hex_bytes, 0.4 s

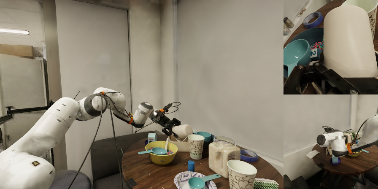R 246 307 874, 72 43 -54, -69 38 -62, 79. Camera 406, 0 6 100, 100 2 0

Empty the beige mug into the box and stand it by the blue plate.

7F47EC79987E9736BF8FD
